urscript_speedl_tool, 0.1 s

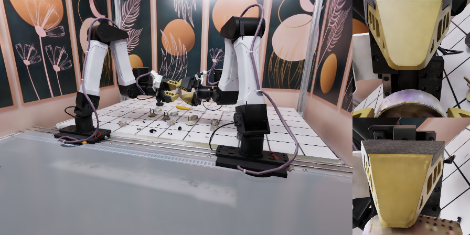R 20 143 899, -94 0 34, 24 69 68, 79. L 6 142 899, 94 0 -33, -24 71 -67, 36. Camera 295, 0 28 96, 100 0 0

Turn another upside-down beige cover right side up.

speedl(in_tool([0.005, -0.021, -0.029, 0.03, 0.00, -0.06]), a=5) # right
rq_move(35) # right
speedl(in_tool([0.000, 0.000, 0.000, 0.00, 0.00, 0.00]), a=5) # left
rq_move(255) # left
